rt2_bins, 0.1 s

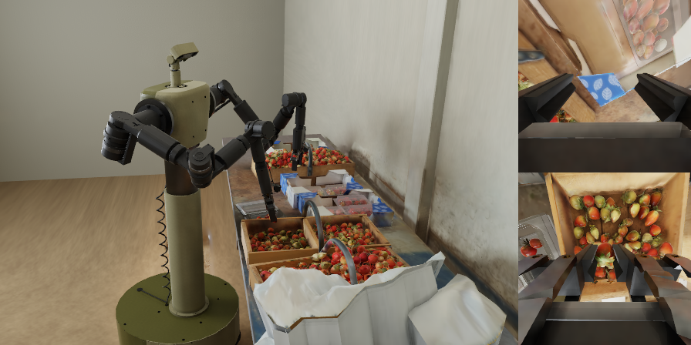R 462 -140 120, 22 3 -97, 38 -92 6, 21. L 398 415 118, -4 -1 -100, 1 -100 1, 78. Camera 951 -1611 857, -33 88 -34, 94 35 0

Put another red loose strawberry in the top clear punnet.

0 114 143 127 129 131 135 189 128 128 128 128 128 128 0
